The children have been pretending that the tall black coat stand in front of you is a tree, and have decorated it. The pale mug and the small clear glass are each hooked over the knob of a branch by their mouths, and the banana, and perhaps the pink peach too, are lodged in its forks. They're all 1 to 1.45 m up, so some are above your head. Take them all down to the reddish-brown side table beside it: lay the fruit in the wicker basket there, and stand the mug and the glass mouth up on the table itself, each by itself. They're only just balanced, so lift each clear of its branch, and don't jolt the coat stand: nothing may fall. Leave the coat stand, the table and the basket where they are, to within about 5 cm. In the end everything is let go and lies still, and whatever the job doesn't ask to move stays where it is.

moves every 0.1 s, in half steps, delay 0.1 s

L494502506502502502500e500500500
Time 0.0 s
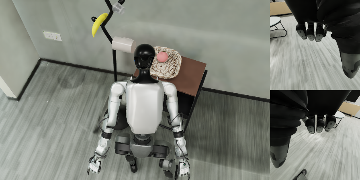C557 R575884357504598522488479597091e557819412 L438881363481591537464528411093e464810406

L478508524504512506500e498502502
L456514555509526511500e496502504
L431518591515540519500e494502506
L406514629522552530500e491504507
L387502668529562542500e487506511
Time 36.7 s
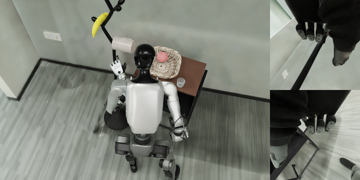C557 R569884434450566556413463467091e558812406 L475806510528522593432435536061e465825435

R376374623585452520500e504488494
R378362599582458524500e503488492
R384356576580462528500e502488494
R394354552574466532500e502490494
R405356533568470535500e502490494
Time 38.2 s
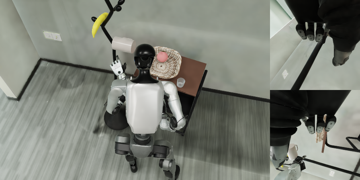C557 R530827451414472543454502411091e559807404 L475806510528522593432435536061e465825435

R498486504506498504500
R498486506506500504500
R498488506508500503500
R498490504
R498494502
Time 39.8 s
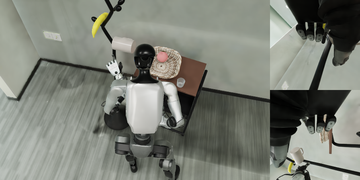C557 R528825458421453539453505412091e558816409 L467799506517516597438425523061e461824433

R489494539508502529500 L453442486519482519500
R486492547510502531500 L455436489520482522500e483494509
R487492543508502529500 L459438491519482519500e487496509
R485492545508500529500 L462434493518484521500
R478488551508498531500 L462426493520484524500
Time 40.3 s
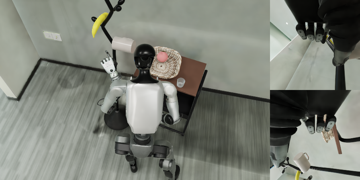C557 R526824468434434535451503413091e554825418 L457787504503505600448415506061e456822435

R478488551508498529500 L464430493520484524500
R472484552506498527500 L468428496518484521500
R463480559506496527500 L468422498516484521500
R459474565508496527500 L468416498516484523500
R455472563506494525500 L470416500512482523500
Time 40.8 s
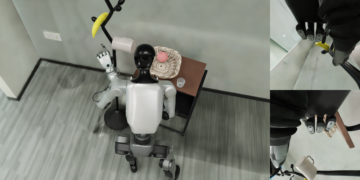C557 R520820480450418528452500412091e548832430 L451771504495491599465407490061e449818442

R451470559504494520500 L472416502510482521500
R450466556503494518500 L472416504509482519500e475470542
R461474541501494514500 L476440502507486513500e484478529
R459470537501494512500 L480458502503488508500
R453462539501494510500 L482472503500490504500
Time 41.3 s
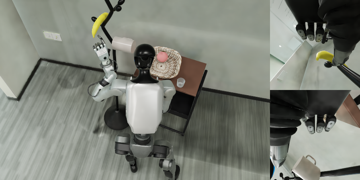C557 R511814492461411524455495411091e539834442 L447754505488483598480404481061e443812450

R444452546503492512500 L484472503500490502500
R457464535501494508500 L486478501500492502500
R456462531500494506500 L488484499502494500500
R450454530500492506500 L490492497
R443442532501490508500 L490494497
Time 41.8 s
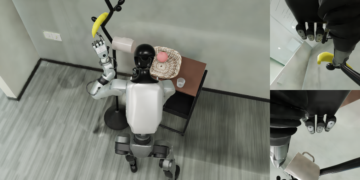C557 R500806501467408524459492409091e530832449 L446751505485484598483403482061e442810452

R456456525502492506500 L490494497
R462460519502494504500 L490494497
R465460515502494504500 L494496500
R467460514502494504500 L496498500
R473464510502494502500
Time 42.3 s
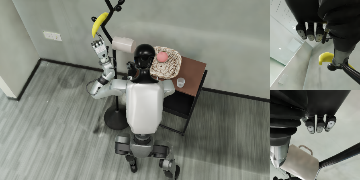C557 R493800505469408523462489408091e524829454 L445750505483483597483403481061e442810453

R477468508502496502500
R481470507504496504500
R484470505506496504500
R486474505504496504500
R486472503504496504500 Le492490499
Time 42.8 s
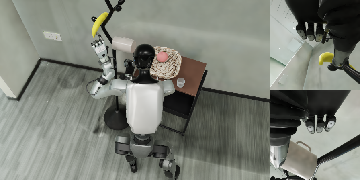C557 R489797507469408524464488407091e521827456 L445750505483483597482404480061e441810453

R484470503504496504500 Le492490499
R486474503504496502500
R490478501 L500504502
R494482500
R496480498506498502500
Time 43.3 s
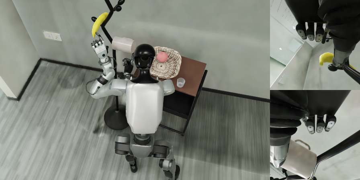C557 R487795508469408524465487407091e519826456 L445750505483483597482404480061e441809453

R496480498506498504500
R496480498506498504500
R496486498
R498492500
R500494500
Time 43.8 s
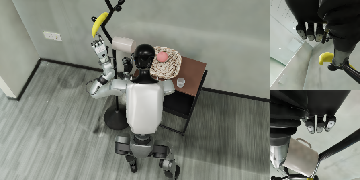C557 R487793508470407522466488407091e519826457 L445750505483483597482404481061e441809453

hold
hold
hold
hold
R492484505502500498500
R485466511504502498500
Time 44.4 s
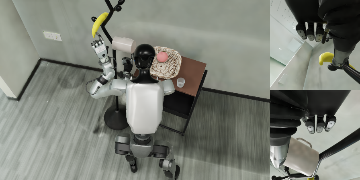C557 R487792508471407522466489407091e519825457 L445750505483483597482404481061e440808453

R483456513
R485460513502502498500
R489468509
R491470507
R494478506
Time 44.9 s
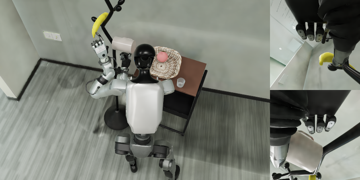C557 R483784510471406520466491406091e516822460 L445750505483483597482404480061e440808453

R496480504
R498488502
R500494500
hold
hold
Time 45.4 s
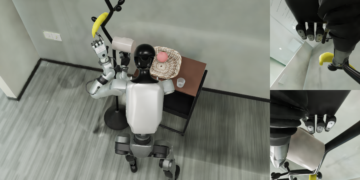C557 R483781511470407520465491407091e515821461 L445750505483483597482404480061e440808453

hold
hold
R498494502
R496490502
R496492502
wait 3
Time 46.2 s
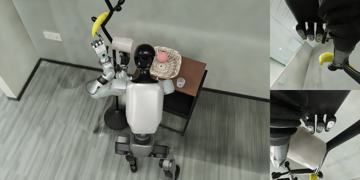C557 R482780511471406520466491407091e514821461 L445750505483483597482404480061e440808453

hold
R500500500500500500460
R500500500500500500460
R500500500500500500460
R500500500500500500460
R500500500500500500460
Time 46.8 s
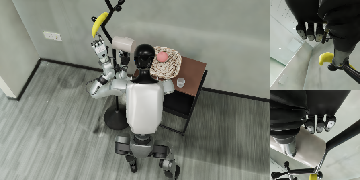C557 R482780511470407520465491407064e514821461 L445750505483483597482404480061e440808453

R500500500500500500460
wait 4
R506496496
R513492493
R523486492502498498490
R529482490504496500490
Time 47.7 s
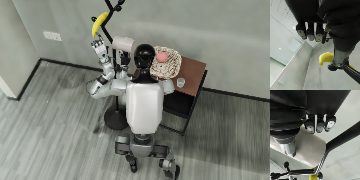C557 R483779511470407521465490407064e515822460 L445750505483483597482404480061e440808453

R537476493506492504490
R542470495509488509490
R558470500513484513490
R568472503515482513490
R578484508512488505490
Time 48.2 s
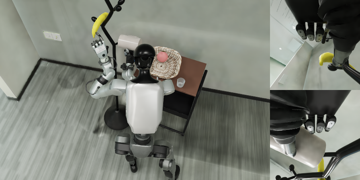C557 R493776512472405516471492405064e521827459 L445750505483483597482404480061e440808453

R581494510510496495490
R572498509509502491490
R568504509507510482490
R565512511504518474490
R563516511503524466490
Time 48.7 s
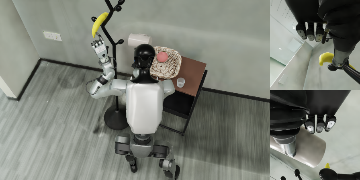C557 R510777515462409513468500405064e535832459 L445750505483483597482404480061e440808453

R560512508503526466490
R556508504505528464490
R554506500505530464490
R552504498505532464490
R550502498507532464490
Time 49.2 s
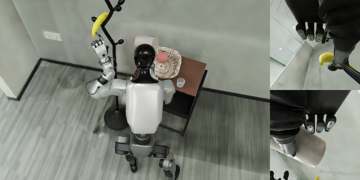C557 R519781516443421522454509412065e547834457 L445750505483483597482404480061e440808453

R550500498507532464490
R550500498507532464490
R550498496507534464490
R549496494507534464490
R537492493506524476490
